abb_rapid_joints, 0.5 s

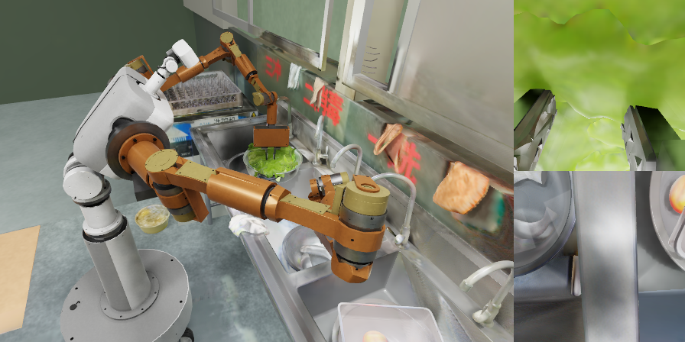R joints 60 19 -28 -116 70 68 70, 442 -469 82, 30 -2 -95, -4 -100 1, 84. L joints -71 71 44 -92 -122 51 -140, 490 97 82, -7 -13 -99, 94 -35 -2, 24. Camera -18 -994 836, 31 76 -56, 93 -38 0
T_ROB_R: MoveAbsJ [60.5,19.1,-28.2,-115.6,69.7,68.2,69.9], vmax, fine, tool0;
T_ROB_R: g_MoveTo 84.0;
T_ROB_L: MoveAbsJ [-70.6,71.1,43.8,-91.9,-122.4,50.8,-140.1], vmax, fine, tool0;
T_ROB_L: g_MoveTo 24.3;

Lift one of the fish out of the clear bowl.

T_ROB_R: g_MoveTo 83.1;
T_ROB_L: MoveAbsJ [-70.7,71.2,43.9,-91.8,-122.2,50.4,-140.3], vmax, fine, tool0;
T_ROB_L: g_MoveTo 59.8;
